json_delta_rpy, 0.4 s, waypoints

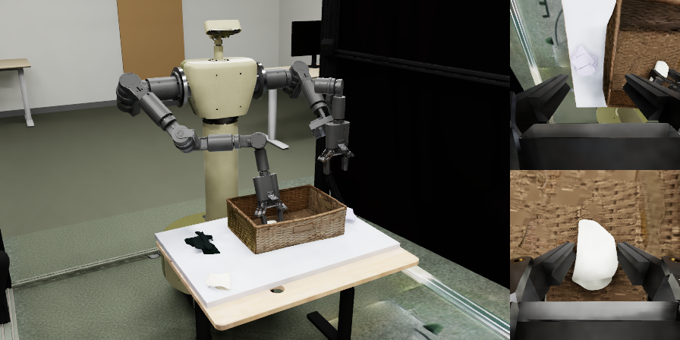R 439 25 20, 34 2 -94, 0 -100 -2, 58. L 471 289 210, 1 0 -100, 0 -100 0, 75. Camera 1909 -836 874, -83 44 -34, 47 88 0

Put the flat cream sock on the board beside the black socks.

{"right": {"position": {"x": -0.3, "y": 0.4, "z": 5.0}, "rotation": {"roll": -0.1, "pitch": 0.0, "yaw": 0.1}, "grip": 0.69}, "left": {"position": {"x": -0.1, "y": 0.1, "z": 0.1}, "grip": 1.00}}
